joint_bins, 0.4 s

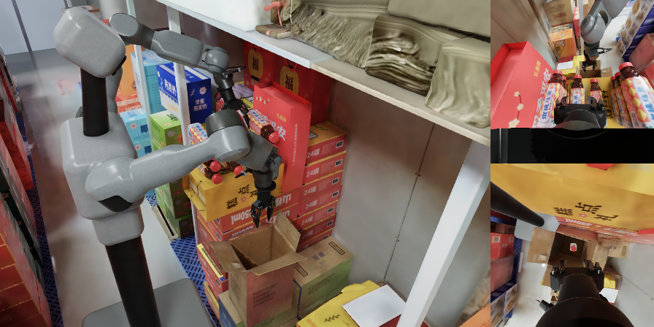R joints 59 64 -116 92 50 -20 -50, 492 -160 477, 0 0 -100, 96 29 0, 62. L joints 93 65 -53 -89 -87 9 52, 530 111 738, 17 -47 -86, -98 -10 -14, 66. Camera -7 -1054 1428, 36 75 -55, 90 -43 0

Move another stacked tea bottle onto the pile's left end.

128 128 128 128 128 128 128 177 130 129 128 130 128 127 128 189
